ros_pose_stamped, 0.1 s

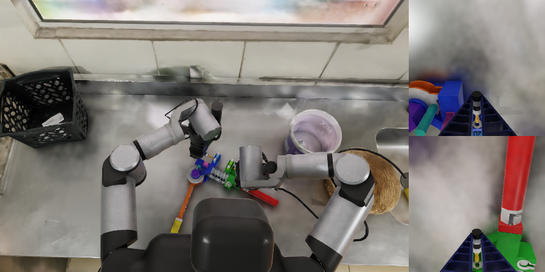R 354 -128 46, 22 -14 -97, -87 43 -26, 12. L 435 34 47, 1 3 -100, 90 -44 0, 12. Camera 7 32 1181, 40 0 -92, 3 -100 1
right_pose: {position: {x: 0.3537, y: -0.1278, z: 0.0465}, orientation: {x: -0.521, y: 0.843, z: -0.117, w: 0.058}}
right_gripper: {position: 0.0123}
left_pose: {position: {x: 0.4352, y: 0.0343, z: 0.0467}, orientation: {x: -0.849, y: -0.528, z: -0.012, w: 0.010}}
left_gripper: {position: 0.0123}

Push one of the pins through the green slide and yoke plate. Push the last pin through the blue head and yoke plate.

right_pose: {position: {x: 0.3565, y: -0.1203, z: 0.0473}, orientation: {x: -0.523, y: 0.842, z: -0.114, w: 0.066}}
right_gripper: {position: 0.0000}
left_pose: {position: {x: 0.4320, y: 0.0293, z: 0.0467}, orientation: {x: -0.851, y: -0.525, z: -0.011, w: 0.006}}
left_gripper: {position: 0.0000}
